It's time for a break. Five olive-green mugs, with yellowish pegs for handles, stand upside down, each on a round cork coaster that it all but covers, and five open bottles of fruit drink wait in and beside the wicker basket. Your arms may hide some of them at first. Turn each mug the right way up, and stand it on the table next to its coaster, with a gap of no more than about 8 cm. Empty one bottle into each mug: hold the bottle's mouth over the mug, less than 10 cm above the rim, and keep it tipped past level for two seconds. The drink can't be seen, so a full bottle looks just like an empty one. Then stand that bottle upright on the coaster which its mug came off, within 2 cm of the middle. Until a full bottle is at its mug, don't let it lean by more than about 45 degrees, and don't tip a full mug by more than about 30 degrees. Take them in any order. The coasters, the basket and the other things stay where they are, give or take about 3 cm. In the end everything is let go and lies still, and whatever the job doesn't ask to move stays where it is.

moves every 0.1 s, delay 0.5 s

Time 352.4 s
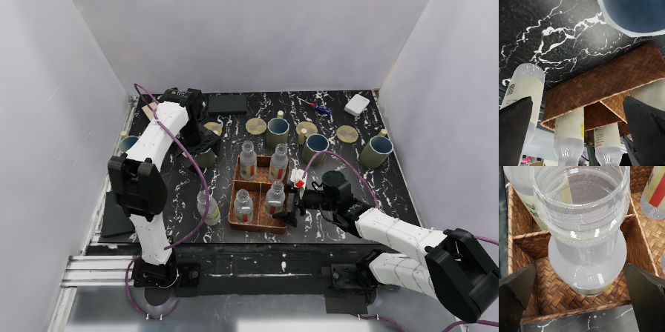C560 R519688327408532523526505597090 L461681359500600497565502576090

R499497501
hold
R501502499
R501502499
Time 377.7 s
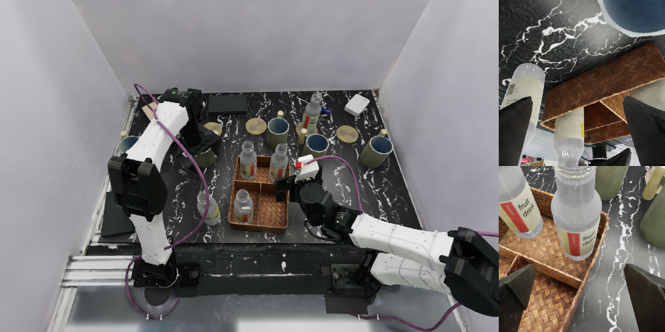C560 R529677346471528592595499530090 L461681359500600497565502576091

R501502499
R501502499
R501503499
R501503499
R501503499
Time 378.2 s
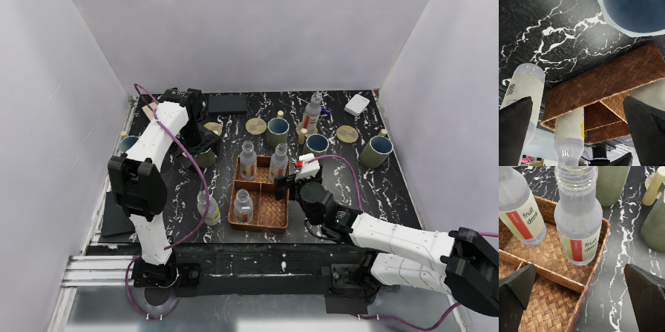C560 R529676346471526592595500530090 L461681359500600497565502576091

R501503499
R501503499
R500503499
R501503499
R500503499
R500502499
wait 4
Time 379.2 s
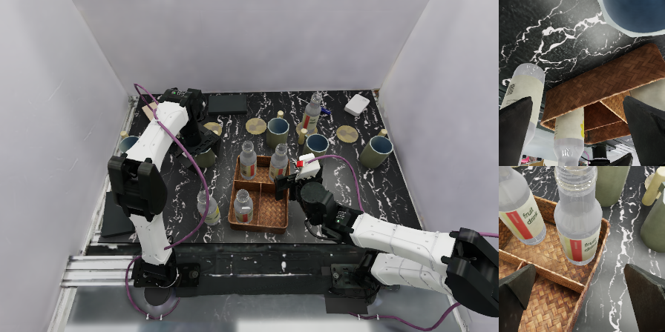C560 R529676346471527592595500530090 L461681359500600497565502576091

R496504510
R492507519
R488510529
R485507534
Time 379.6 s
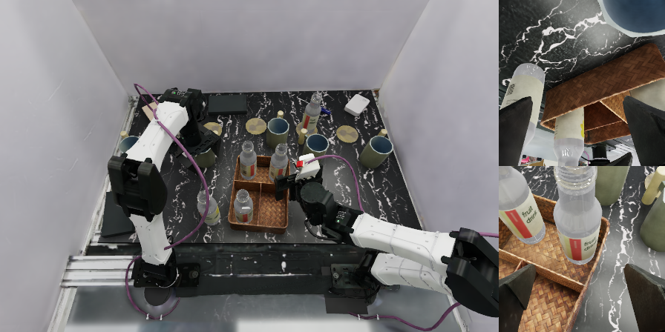C560 R529677346471527592595499530090 L461681359500600497565502576091

R483497532503498504500
R482490528504497506500
R483488524504497506500
R485490521504498505500
R487493519504498504500
R489493515503498503500
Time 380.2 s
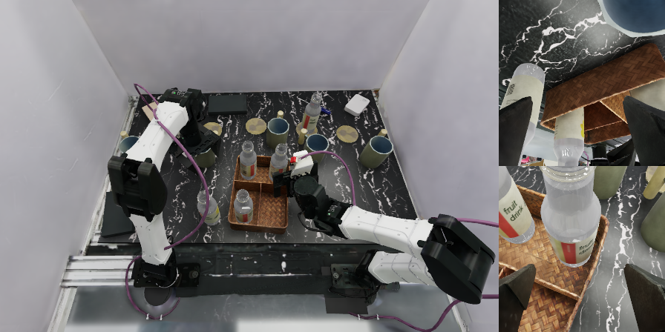C560 R529684353474532591596496529090 L461681359500600497565502576091

R490493514503498503500
R490491515504499503500
R490492515504499503500
R491495516503499502500
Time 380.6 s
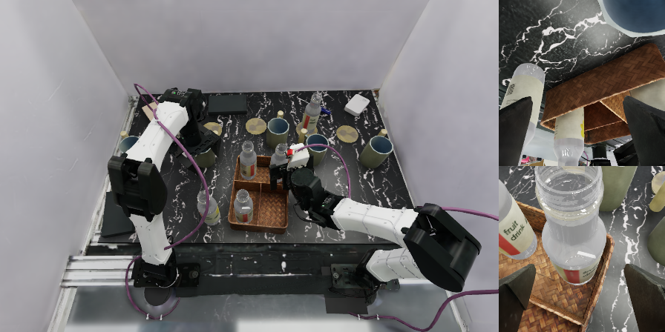C560 R526684358472531591596499529090 L461681359500600497565502576091

R492494513503499502500
R493492511503499503500
R493491508503499503500
R494491508503499503500
